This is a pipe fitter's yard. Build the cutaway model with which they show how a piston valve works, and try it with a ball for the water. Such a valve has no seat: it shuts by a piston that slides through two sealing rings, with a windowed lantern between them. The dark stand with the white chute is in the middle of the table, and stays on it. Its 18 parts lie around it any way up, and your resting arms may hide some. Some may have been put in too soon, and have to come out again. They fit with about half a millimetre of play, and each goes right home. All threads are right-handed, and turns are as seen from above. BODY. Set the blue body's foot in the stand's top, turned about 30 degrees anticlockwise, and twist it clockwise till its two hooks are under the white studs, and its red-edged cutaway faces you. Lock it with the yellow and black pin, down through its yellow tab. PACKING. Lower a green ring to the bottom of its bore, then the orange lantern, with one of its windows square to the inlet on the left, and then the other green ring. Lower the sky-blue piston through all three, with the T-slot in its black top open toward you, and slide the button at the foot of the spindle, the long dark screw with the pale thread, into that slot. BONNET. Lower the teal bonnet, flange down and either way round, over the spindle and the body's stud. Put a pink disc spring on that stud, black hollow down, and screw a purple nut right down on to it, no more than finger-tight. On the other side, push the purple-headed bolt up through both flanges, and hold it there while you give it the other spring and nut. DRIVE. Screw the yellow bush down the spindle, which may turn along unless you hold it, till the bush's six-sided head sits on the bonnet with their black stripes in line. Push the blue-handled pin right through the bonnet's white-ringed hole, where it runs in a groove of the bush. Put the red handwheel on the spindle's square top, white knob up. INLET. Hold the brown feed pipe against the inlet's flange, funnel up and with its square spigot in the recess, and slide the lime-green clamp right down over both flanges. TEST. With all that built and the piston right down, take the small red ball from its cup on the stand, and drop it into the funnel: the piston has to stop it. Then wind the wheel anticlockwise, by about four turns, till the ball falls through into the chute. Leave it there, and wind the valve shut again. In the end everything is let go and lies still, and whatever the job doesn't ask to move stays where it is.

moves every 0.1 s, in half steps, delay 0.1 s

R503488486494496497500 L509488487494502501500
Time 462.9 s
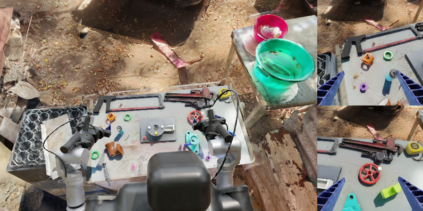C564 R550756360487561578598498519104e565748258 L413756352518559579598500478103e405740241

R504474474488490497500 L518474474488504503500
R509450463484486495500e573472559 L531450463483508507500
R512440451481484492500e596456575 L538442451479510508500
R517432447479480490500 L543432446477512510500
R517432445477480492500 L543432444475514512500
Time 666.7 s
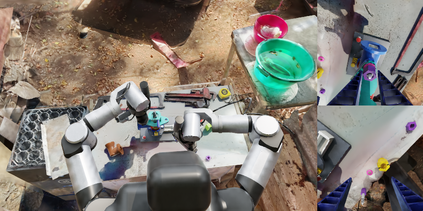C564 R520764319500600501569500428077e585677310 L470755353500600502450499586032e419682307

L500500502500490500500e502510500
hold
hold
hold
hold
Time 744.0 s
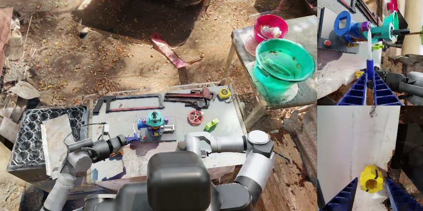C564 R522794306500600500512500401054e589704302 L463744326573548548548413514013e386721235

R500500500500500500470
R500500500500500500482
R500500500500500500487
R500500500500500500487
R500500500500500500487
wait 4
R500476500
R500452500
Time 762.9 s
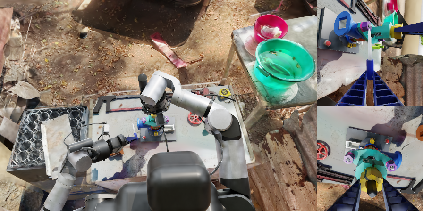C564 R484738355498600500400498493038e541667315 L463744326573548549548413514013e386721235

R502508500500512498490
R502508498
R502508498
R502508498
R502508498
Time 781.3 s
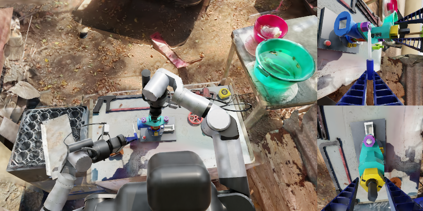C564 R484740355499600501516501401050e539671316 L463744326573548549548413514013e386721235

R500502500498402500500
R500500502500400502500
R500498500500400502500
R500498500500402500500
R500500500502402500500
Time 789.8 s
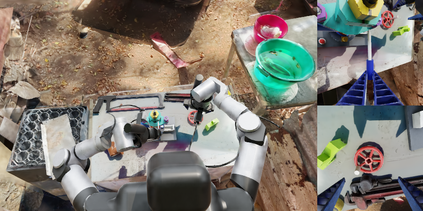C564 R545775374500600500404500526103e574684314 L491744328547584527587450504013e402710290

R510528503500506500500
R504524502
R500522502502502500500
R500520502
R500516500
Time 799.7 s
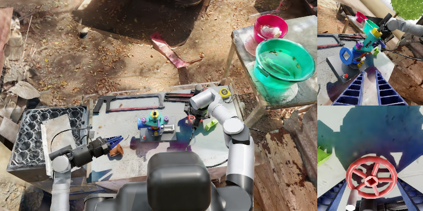C564 R546796374500600500405500530093e567696314 L446743327583518553551438441023e395730227

R490416499500488500490
R480398496500478500490
R472388498502468502490
R468390493502462502490
R469390491500462500490
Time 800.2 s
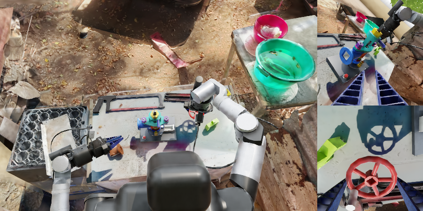C564 R543771373500600500400500510093e573683314 L446743327583518553551438441023e395730227

R468388493500462500490e506460497
R470386495502462502490e502464496
R468388495502462502490
R470388495502462502490
R470388495500462502490
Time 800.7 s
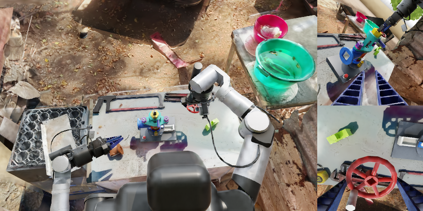C564 R536743371500600500403500474093e573671314 L446743327583518553551438441023e395730227

R466396495500464500490
R455404492502464500490
R443434485502466502490
R437458482502470502490
R445476483500474500490
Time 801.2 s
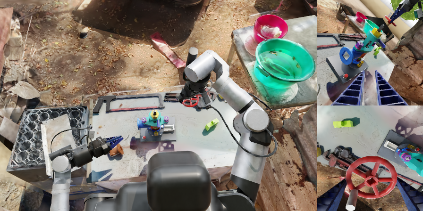C564 R524723368500600500416500446093e566662314 L446743327583518553551438441023e395730227

R441486483500476500490
R433496480500476500490
R428498478500474500490
R455498486500484500490
R455498486500486500490e470486497
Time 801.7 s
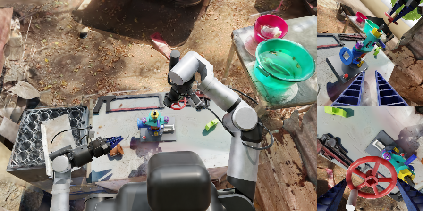C564 R510721363500600500429500430093e556661315 L446743327583518553551438441023e395730227

R441500483500480500490e460486496
R430498480502476500490
R457500488500486500490
R457500488500486500490
R453500488500482500490
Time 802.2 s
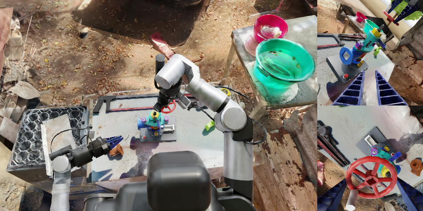C564 R497721359501600500440500420093e548659314 L446743327583518553551438441023e395730227

R449498485500482502490
R461498489500488502490
R469498489500490500490
R480498494500494500490
R486504497500496500490
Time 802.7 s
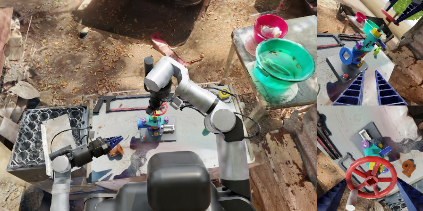C564 R488721356500600500450500413093e540660314 L446743327583518553551438441023e395730227

R488510497
R488514497500496500490
R492512499
R492512497500496500490
R490512497
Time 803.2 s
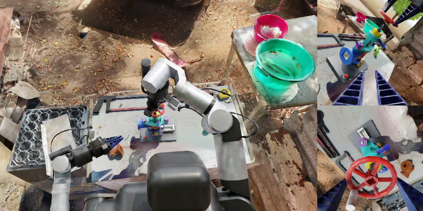C564 R485723355500600500452500412093e539661313 L446743327583518553551438441023e395730227

R490512497
R492510497500496500490
R496506500
R500504500
hold
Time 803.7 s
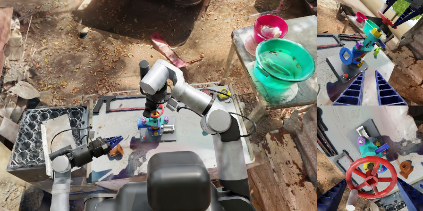C564 R484724355500600500454500411093e538661313 L446743327583518553551438441023e395730227

hold
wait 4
R500502498
R500506496
R500506498
R500506500
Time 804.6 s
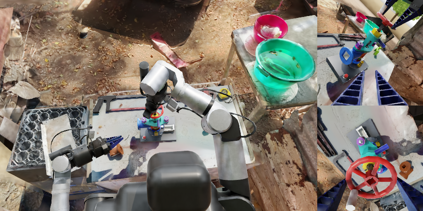C564 R484726354500600500454500411093e539662314 L446743327583518553551438441023e395730227

R500508500
R500512500
R500512500
R500512500
R500512498
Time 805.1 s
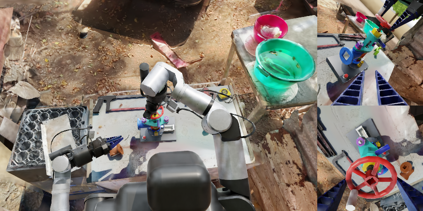C564 R484728355500600500454500411093e539663314 L446743327583518553551438441023e395730227

R500512498
R500510500
R500512500
R500512500
R500512498
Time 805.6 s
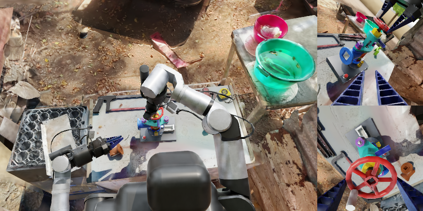C564 R484731355500600500454500411093e540664315 L446743327583518553551438441023e395730227

R500512498
R502512500
R502506500
hold
hold
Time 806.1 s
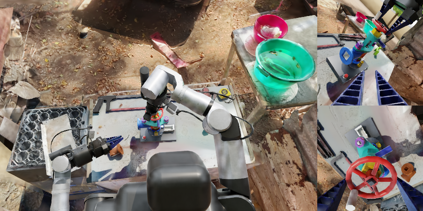C564 R484732355500600500454500411093e540665315 L446743327583518553551438441023e395730227

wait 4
R500500500
hold
hold
hold
R500500500500500500514
R500500500500500500511
R500500500500500500509
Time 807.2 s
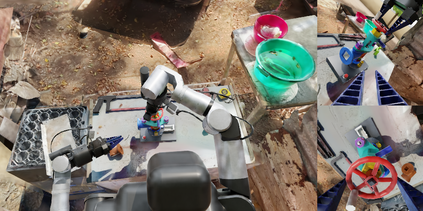C564 R484733355500600500454500411102e540665315 L446743327583518553551438441023e395730227

hold
hold
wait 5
R500474500 L492510497494496501533
R500448500 L484520495488492505533
R510434501500496498500 L477528492483488509521
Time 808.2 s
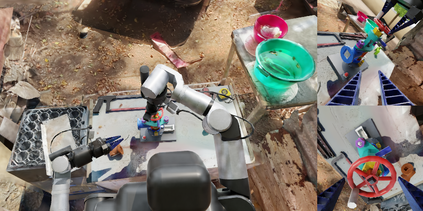C564 R484727355500600500454500411103e540663314 L444745327581521554553435445052e395729226

R524434500501494494500 L473532492481486508500
R524446500501496494500 L477528492483488509500
R542472502501490492500 L479526492485488509500
R564492502501484486500 L477526492485488509500
R578500501502484482500 L477528492483486507500
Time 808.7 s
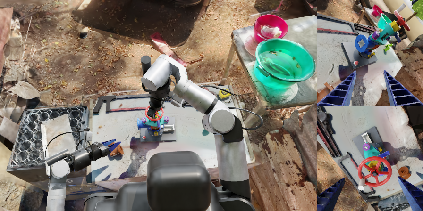C564 R494717354508600501463504407103e541657313 L437753325572536559564432463055e392724221

R548504498499490490500 L486516495490492505500
R548504498499488490500 L487518493490494505500
R566504498499484484500 L478524494485490507500
R578502499502484482500 L477530492483486509500
R548504498501490490500 L489518493490492505500
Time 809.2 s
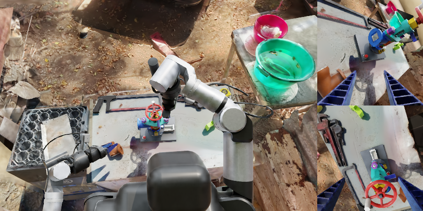C564 R510717354520598503476508403103e549655313 L432759323564547561570432480055e390720218

R548504498499488490500 L489518493490494505500
R564504500499484484500e533480491 L481524492485490507500
R578502499500484482500e539476489 L477528490483488509500
R550498500501490488500 L489518493490492505500
R548504500501488488500 L488520495490492505500
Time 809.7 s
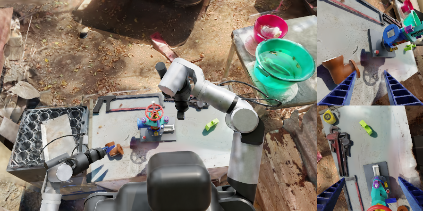C564 R523717354530595506488510401103e558652311 L427765321556557560575434493055e388715217

R562508499501482484500 L481528492483488507500
R572512498502482482500 L477528490483488509500
R565530496500482482500 L477530490481488508500
R558546497500480480500 L475534490479486508500
R549546496498482482500 L479528492483488509500e495498510
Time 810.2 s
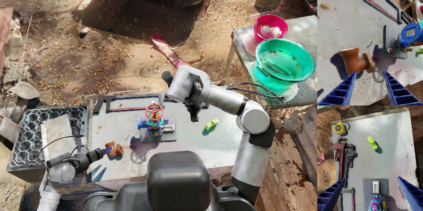C564 R539722354543589514507512401103e565653311 L420773319544571555578439515055e385712218

R536552497497482484500e508504501 L482526494485490507500e497502510
R530562499499482484500e504508502 L484526495485490507500
R532568499502482482500 L478532494483490509500
R518544496499490490500 L488520497490494505500
R517546493497488490500 L501518506
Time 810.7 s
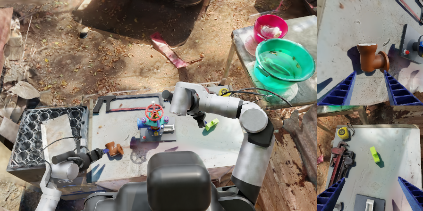C564 R546735354552583521522510403103e567656312 L416780317535580549580447529055e384712221

R520558500499484486500 L509524513
R527576494498482482500 L510530519
R518548496499490488500 L507518515500498500500
R519548494499490490500 L503506506
R522558500501484486500
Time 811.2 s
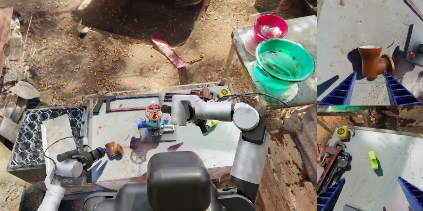C564 R551748355558576529535508407103e565663314 L417785320534580549580448531055e384714224

R527574492498482482500
R519548494499490490500
R518546496499490490500e507546507
R520550502499488488500e507556507
R521558490495490490500
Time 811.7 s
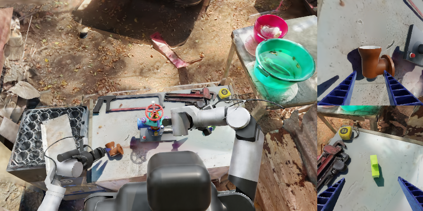C564 R556762354563569536548503412103e564671316 L417785320534580549580448530055e384714224

R518540498499490492500
R514530497501494494500
R512524499e510532499
R514520503498498498500e516530497
R516518503
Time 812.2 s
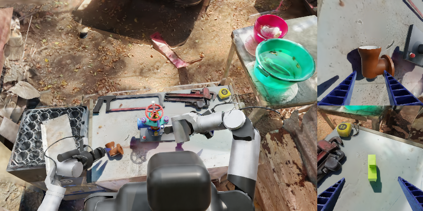C564 R559769355564566540553500415103e565679316 L417784320534580549580448530055e384714224

R512512503
R512510503
R512510503
R512512503e512520497
R512512503e512522497
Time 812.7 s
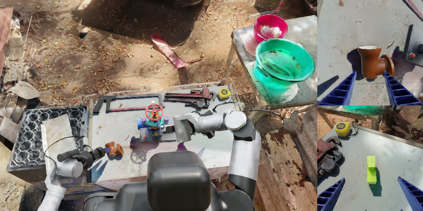C564 R561771356564566540553500415103e567681316 L417784320534580549580448530055e384714224

R510510499
R504504500
hold
hold
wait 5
R500500500500500500460 L505514508
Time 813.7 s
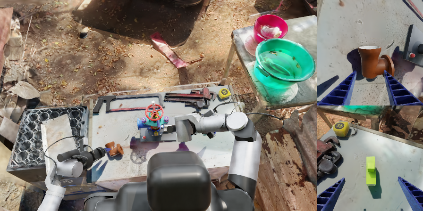C564 R562772356564566539552500415103e568683316 L417784320534580549580448530055e384715225

R500500500500500500460 L509526517502500502500
R500500500500500500460 L508530519
R500500500500500500465 L509526515
R500500500500500500477 L505522512
R500500500500500500491 L503516508
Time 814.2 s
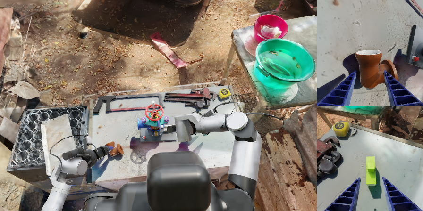C564 R562772356564566539552500415036e568683316 L420790324534580550580448529055e386719228

L501514506
L501512506
L501512506
L501510506
L502512504
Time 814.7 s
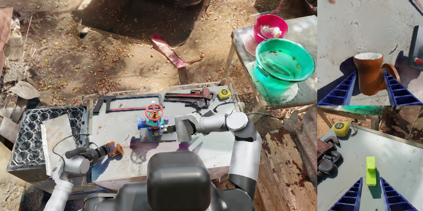C564 R562772356564566539552500415035e568683316 L421793326534580550580448529055e387721230

L500512504
L500510504
L498504502
hold
hold
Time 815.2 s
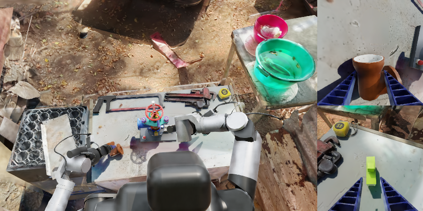C564 R562772356564566539552500415035e568683316 L422794326534580550580448529055e388722230

L496502498
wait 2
L498502500500500502472
L498500500500500500472
L500500500500500500484
L500500500500500500485
L500500500500500500485
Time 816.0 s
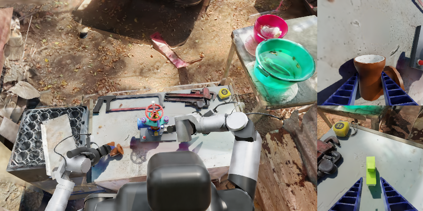C564 R562772356564566539552500415035e568684316 L421795326533580550580448530043e388722230

L500500500500500500485
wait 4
R513512507
R523522514
R529524513
R517514508
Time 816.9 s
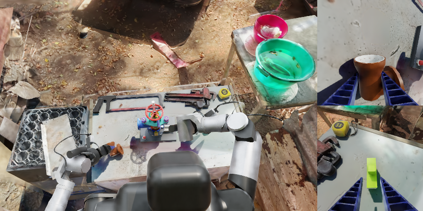C564 R565776359564566540553500415035e569685315 L421795326533580550580448530043e388722230

R516510505e517520493
R513512507e517524493
R516514503
R512508505
R510506505
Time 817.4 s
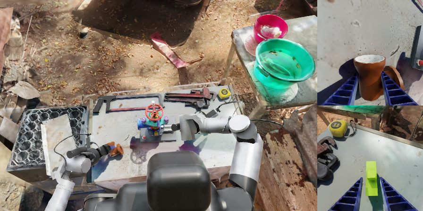C564 R568778360564566539553500415035e572689314 L421795326533580550580448530043e388722230

R510508505
R510508505
R510508503e510516495
R508506503e510514495
R506504499
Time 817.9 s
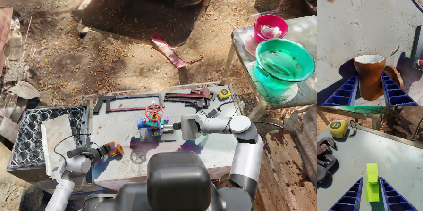C564 R570780361564566539553500415035e573691314 L421795326533580550580448530043e388722230

hold
hold
hold
R502498500500498500471
R500500500500498500471
R498500500500500500485
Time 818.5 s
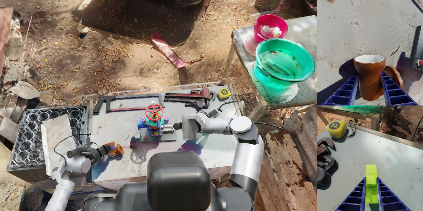C564 R570780361564566540553500415016e574691313 L421795326533580550580448530043e388722230

R498500500500500500491
R498500500500500500491
R500500500500500500491
hold
R500500500
R500500500
hold
R498476500 L500474500
R498450500 L500448500
R481436510502496500490 L507444509510502505490
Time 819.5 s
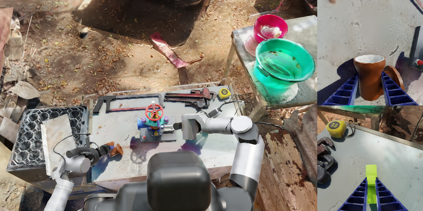C564 R570776361564566539553499415016e573689314 L421790326533580550580448530043e387721229

R460440517502492502490 L513458513517502508490
R452444518502492502490 L517464514522502506490
R448450520502492502490 L517472518524502506490
R442456519500490502490 L517480518523504508490
R440458521502490502490 L517482516523504508490
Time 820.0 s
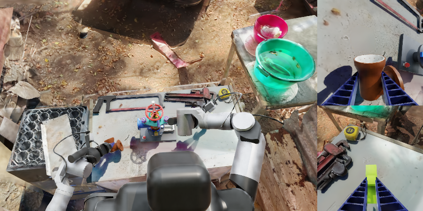C564 R558764364560567544559500419016e570681315 L423782331528572563584450519043e389721224

R462470517e471470508 L513490509516502503490
R463472515502496502490e469468505 L515490509514502503490
R454462520502494500490 L515486515519502508490
R438458525502490502490 L521484516523502508490
R462472517502494502490 L515490509516502503490
